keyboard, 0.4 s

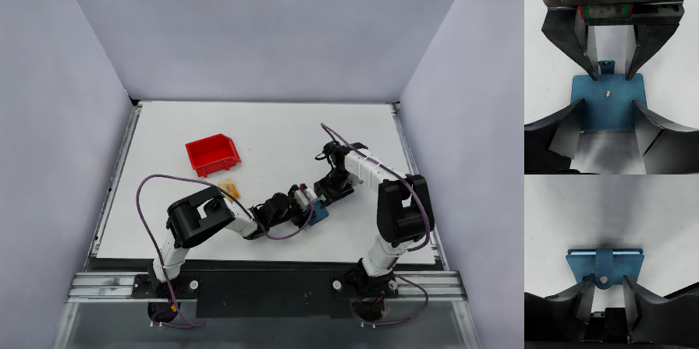R 203 900 433, -2 100 -3, 49 -2 -87, 36. L 161 914 415, 83 31 46, 48 0 -88, 59. Camera 946, 0 86 51, 100 0 0

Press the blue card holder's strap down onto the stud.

R> d15 r7 w9
